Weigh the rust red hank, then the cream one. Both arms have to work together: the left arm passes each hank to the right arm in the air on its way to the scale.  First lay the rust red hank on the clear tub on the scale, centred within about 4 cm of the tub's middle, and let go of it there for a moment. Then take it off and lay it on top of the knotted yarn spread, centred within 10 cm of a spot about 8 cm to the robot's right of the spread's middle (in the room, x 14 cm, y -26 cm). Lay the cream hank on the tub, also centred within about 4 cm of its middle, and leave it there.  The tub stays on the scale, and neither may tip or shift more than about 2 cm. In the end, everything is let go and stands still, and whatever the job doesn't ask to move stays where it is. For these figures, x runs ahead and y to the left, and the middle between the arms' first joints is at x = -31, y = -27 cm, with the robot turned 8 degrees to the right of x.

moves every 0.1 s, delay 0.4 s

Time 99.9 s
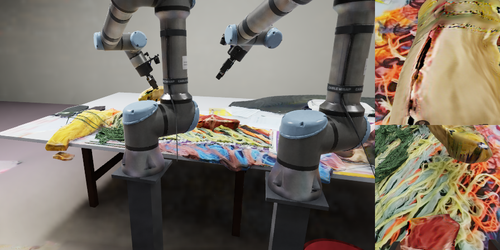C519 R533543553445582515527500596088 L470564577549587503511498401035

L570491457499521500490
L546495469500514500490
L527497481500508500490
L514499489500504500490
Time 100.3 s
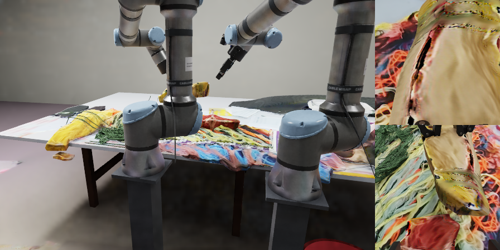C519 R533543553445582515527500596088 L496561567549586491486498401035

L507500494
L504500497
L502501498
L501501498
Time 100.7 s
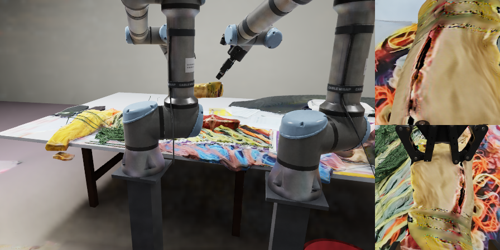C519 R533543553445582515527500596088 L506560560548587485475498403035

L501500499
hold
hold
hold
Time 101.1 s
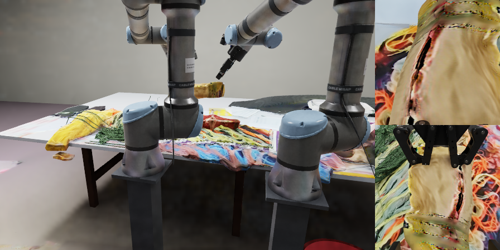C519 R533543553445582515527500596088 L507560560548587485474498403035

hold
R500500500500500500486 L502495500
R500500500500500500486 L506490499
R500500500500500500486 L509485498500500499490
L511481497
R500500500500500500495 L512480497501500498490
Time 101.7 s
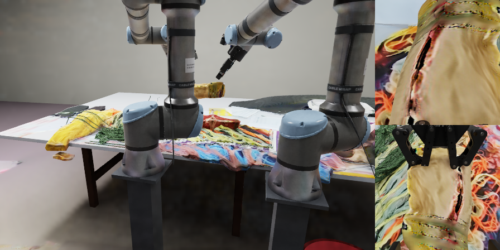C519 R533543553445582515527500596088 L507560559548587485474497404035

L512480497
L512481497
L512482497
L511483497
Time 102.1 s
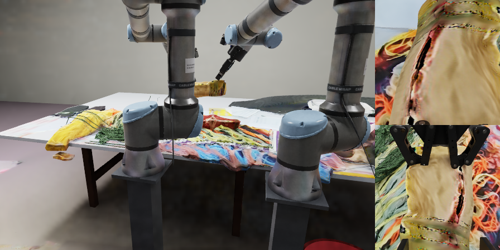C519 R533543553445582515527500596074 L509556558548586485474497403035

L510484498
L509486498
L508487498
L508488498
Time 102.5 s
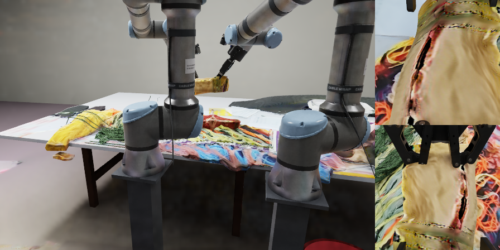C519 R533543553445582515527500596075 L512552558549586485474498403035

L507489499
L506490499
L506491499
L505492499
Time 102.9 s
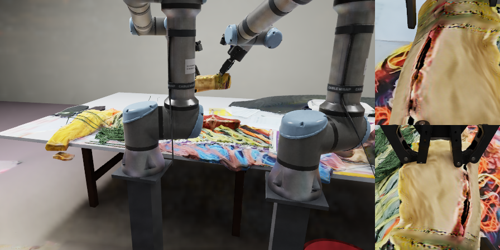C519 R533543553445582515527500596075 L514549557549586485474498403035

L505493499
L504493500
L504494500
L504494500
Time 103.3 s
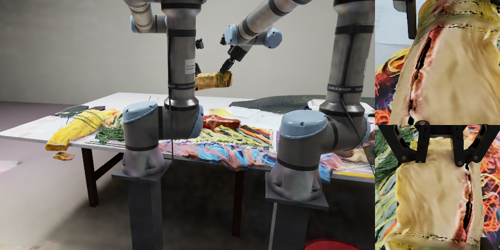C519 R533543553445582515527500596075 L516547557549586485474498403035

L503495500
L503495500
L503496500
L503496500
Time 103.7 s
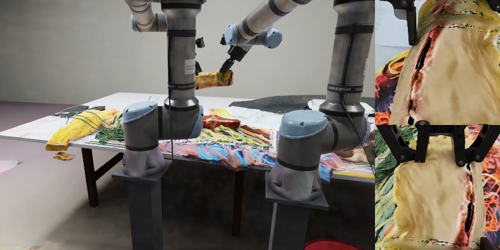C519 R533543553445582515527500596075 L516545556549586485474498403035

L503496500
L503496500
L503495500
L503495500
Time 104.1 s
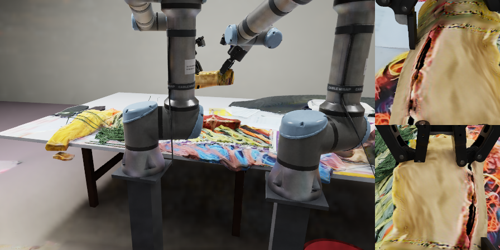C519 R533543553445582515527500596075 L517544556549586485474498403035

L502496500
R500500500500500500460 L502496500
R500500500500500500460 L502496500
R500500500500500500460 L502497500
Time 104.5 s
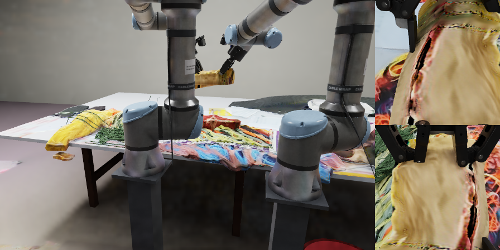C519 R533543553445582515527500596075 L518543556549586485474498403035

L501498500
R500500500500500500460
R500500500500500500460
R500500500500500500463
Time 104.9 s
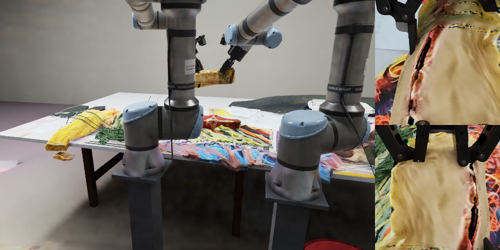C519 R533543553445582515527500596065 L518543556549586485474498403034

R500500500500500500464
R500500500500500500464
R500500500500500500464
L500499501500500500537
